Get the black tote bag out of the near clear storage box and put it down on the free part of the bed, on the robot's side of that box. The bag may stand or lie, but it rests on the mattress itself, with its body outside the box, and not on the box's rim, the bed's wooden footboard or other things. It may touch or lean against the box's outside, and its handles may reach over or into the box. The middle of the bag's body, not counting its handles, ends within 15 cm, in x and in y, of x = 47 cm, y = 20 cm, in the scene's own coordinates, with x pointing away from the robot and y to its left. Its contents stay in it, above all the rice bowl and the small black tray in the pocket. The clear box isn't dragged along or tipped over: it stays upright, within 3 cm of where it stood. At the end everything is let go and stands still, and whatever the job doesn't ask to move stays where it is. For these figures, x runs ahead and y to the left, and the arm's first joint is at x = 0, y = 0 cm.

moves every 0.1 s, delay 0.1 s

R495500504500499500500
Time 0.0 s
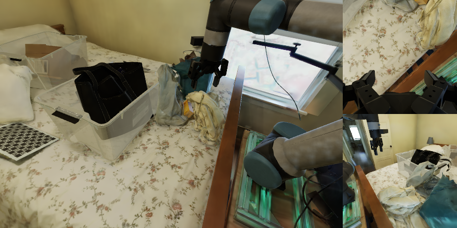C539 R537580388499600499593502536085

R490500508501497501500
R475499518502494502495
R464499525503491503495
R449499536504488504491
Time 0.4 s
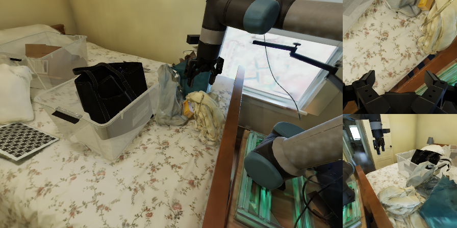C539 R529580393496600501591503541080

R442499541505485505495
R436499546506484505490
R436499546506484505494
R436499546506484505490
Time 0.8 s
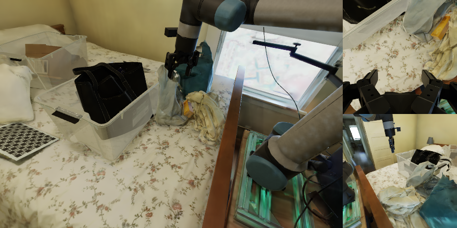C539 R507579410489599507581505558071

R436499545506484505495
R435499545506484505491
R436500545505484505495
R436500545505484505490
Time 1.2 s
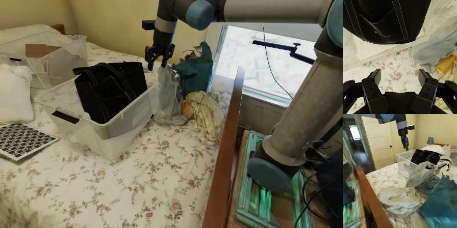C539 R484578427481597512568505573061

R436501545505485504495
R436506545505487504492
R436512545504490503500
R438520543502493502500
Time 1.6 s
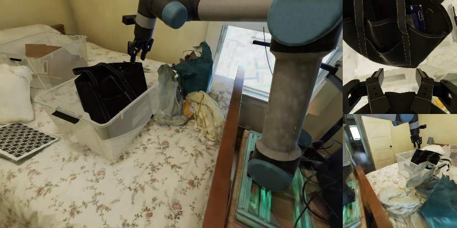C539 R461579444473595514555503584053

R439525542501496501500
R448526536
R455525531
R470518520
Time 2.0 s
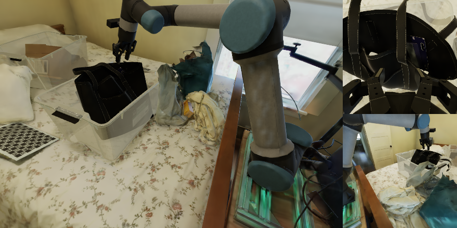C539 R441587458472595514552503586053

R479514513
R492507504
R497505501
R500504499
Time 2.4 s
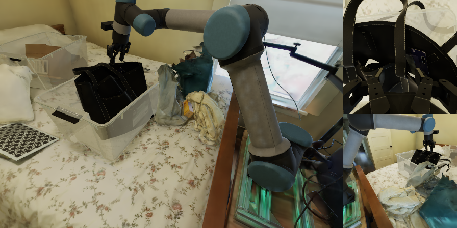C539 R436590462472595514552503586053

R500503499
R500503499
R501502499
hold
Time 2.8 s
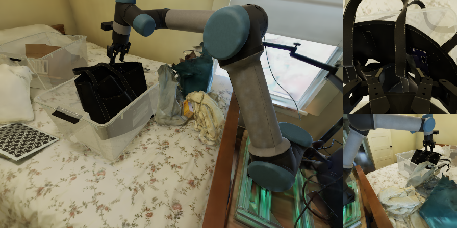C539 R436590462472595514552503586053

hold
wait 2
R499506501
R498511501
R496524503499501500500
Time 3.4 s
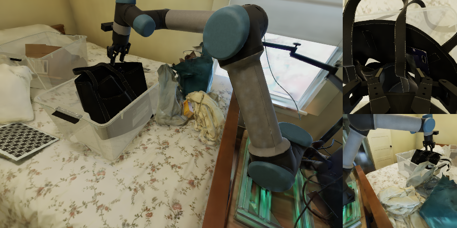C539 R436592462472595514552503586053

R495532504
R493534504
R493530504
R494524503
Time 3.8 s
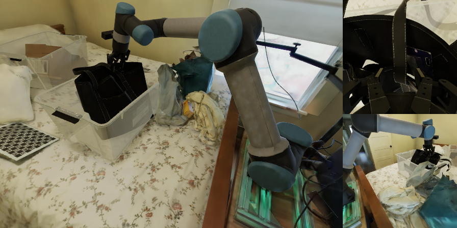C539 R434602463472595513552503585053

R496520503
R498511501
R499506500
R500503500499500500460
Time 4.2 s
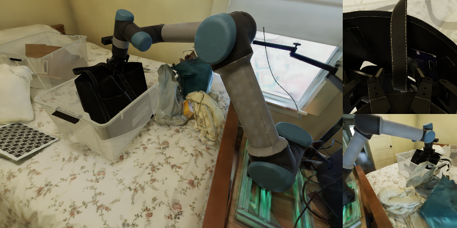C539 R433606464472595513552503585053

R500503500499500500460
R500502500500500500460
R500500500500500500462
R500500500500500500474
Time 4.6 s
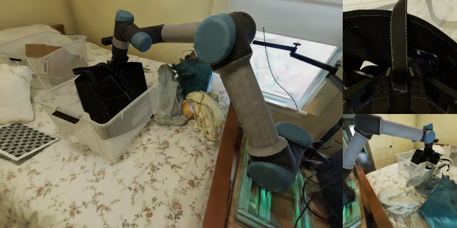C539 R433607464472595513552503585027

R500500499500500500473
R500500500500500500473
hold
hold
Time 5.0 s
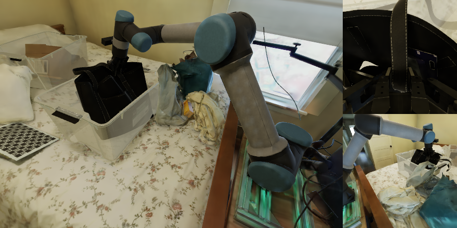C539 R433607464472595513552504585027

hold
hold
R504496498
R508493496
R520483490
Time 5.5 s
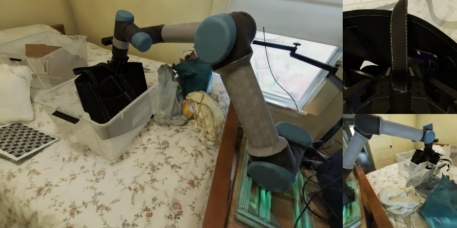C539 R434607463472595513552504585026

R528475486
R534464482
R533459482
R524446480
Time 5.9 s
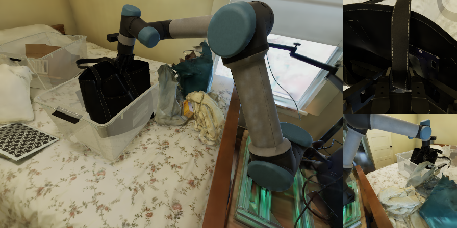C539 R444598457473596512552504585026

R514437480
R502426479
R496422479
R493418478
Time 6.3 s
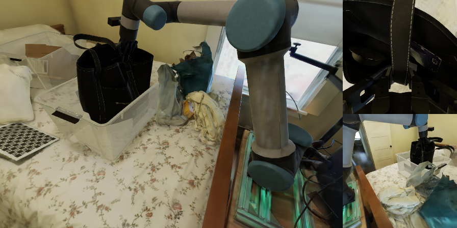C539 R447576449473596512552504585026

R494417479
R497416479
R499416480
R502418480
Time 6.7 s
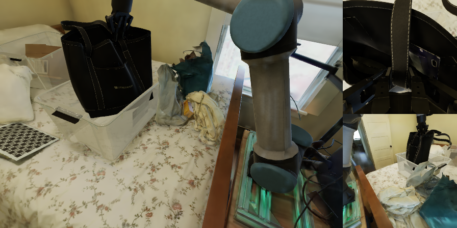C539 R446549442473596512552504585026

R504420481
R513430475501499501490
R521439469
R534461458501498501490
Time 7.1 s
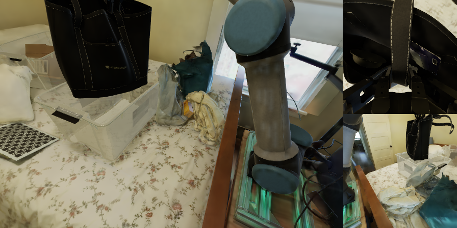C539 R450525433473596512552504586026

R542473451
R551491445501498501490
R552496444
R554501444501498502490
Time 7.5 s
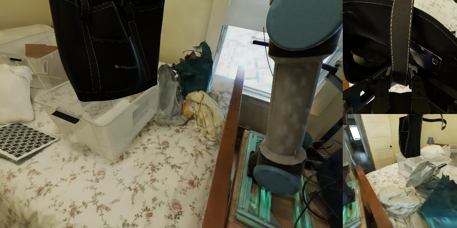C539 R466521415473596511550504587026

R553501444
R554501444501498502490
R553502444
R553502444501498501490
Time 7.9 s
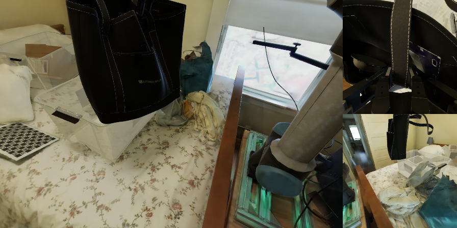C539 R485523394472595511548504588026

R553503444
R552506445
R552509445501499501490
R548523450
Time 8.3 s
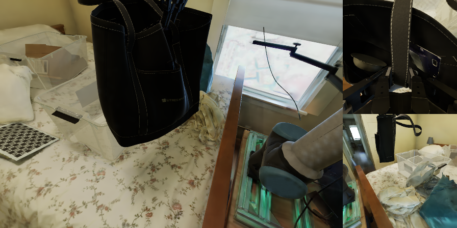C539 R504527374472595511547504588026

R545534454501498501490
R534552466
R525560474
R512569487
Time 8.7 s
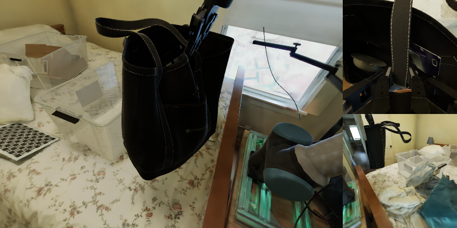C539 R517545360472595510545504589026

R506571494
R501572500
R500572500
R497565501
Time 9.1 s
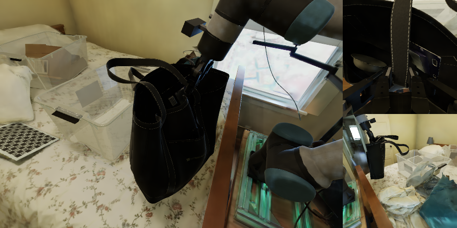C539 R519572358472595510545504589026

R494558503
R485542506
R478531509
R471519512
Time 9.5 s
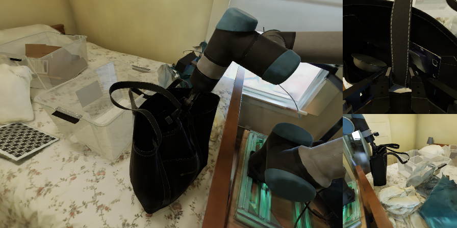C539 R514590360472595510545504589026

R469515513
R467513514
R466512514
R469511513
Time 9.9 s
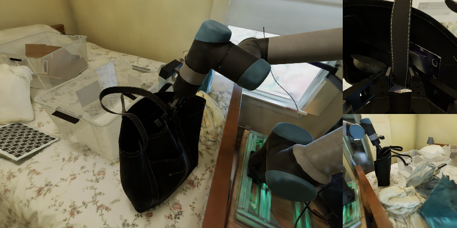C539 R503597365471595511545504589026

R472512510
R474512510
R474513510
R479510509
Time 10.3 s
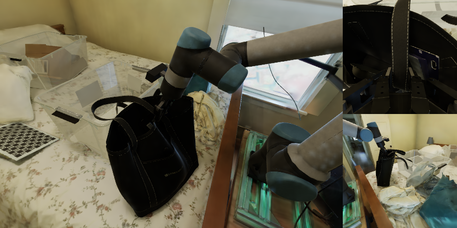C539 R494602369472595510545504589026

R483508507
R491503504
R495500502
R498497500
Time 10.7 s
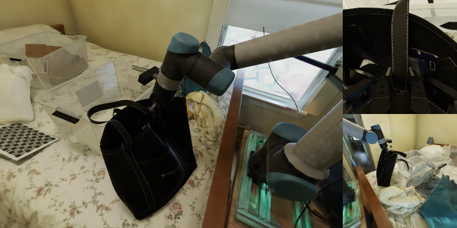C539 R490605370472595511545504589026

R498497500
R499498500
hold
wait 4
R500499500500500500526
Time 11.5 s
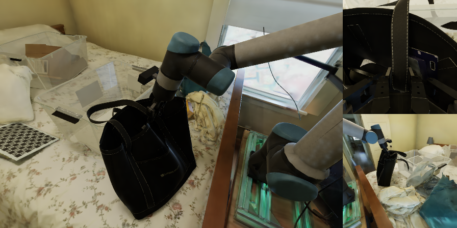C539 R490604370471595511545504589026

R500498500500500500526
R500499500500500500526
R500499500500500500520
R502495499500500500512
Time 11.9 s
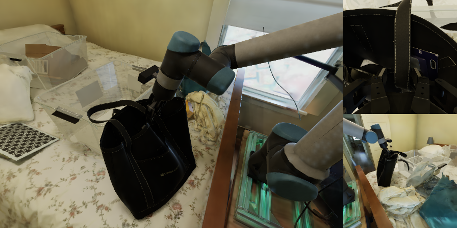C539 R489604370471595511545504589052

R504489499500500500505
R509473497500500500516
R513461496500500500512
R516452494500500500524
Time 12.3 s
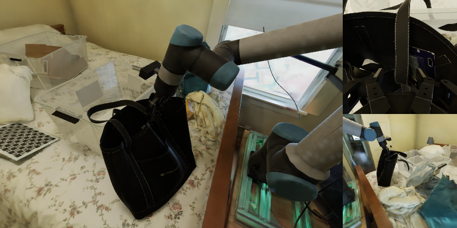C539 R492595369471595511545504589067

R516452494500500500514
R512464496499499500516
R508476498499499500505
R503491499
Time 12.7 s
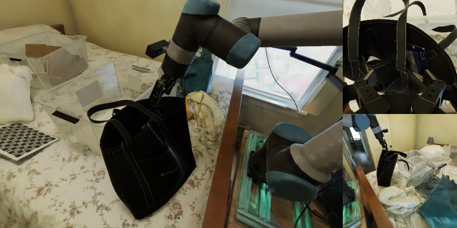C539 R496581368470595510545504589084

R501496499
hold
hold
R501502500
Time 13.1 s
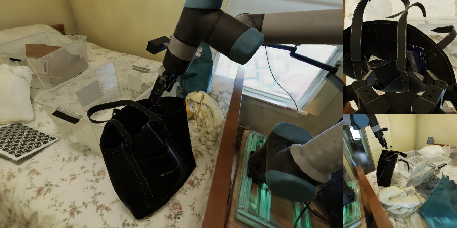C539 R497580368470595510545504589085

R501502500
hold
hold
hold
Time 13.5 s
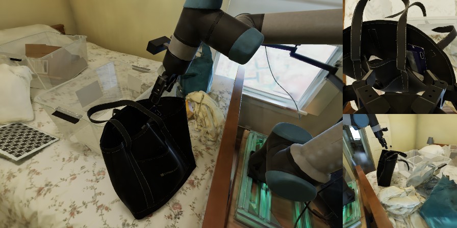C539 R497580368470595510545504589085

hold
hold
hold
hold
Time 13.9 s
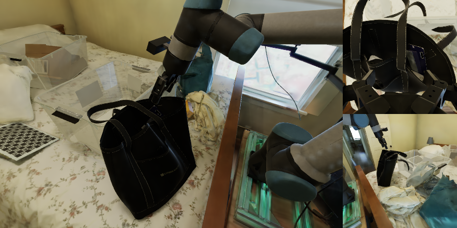C539 R497580368470595510545504589085

hold
hold
hold
hold
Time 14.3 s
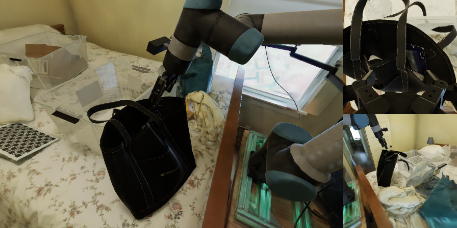C539 R497580368470595510545504589085

done
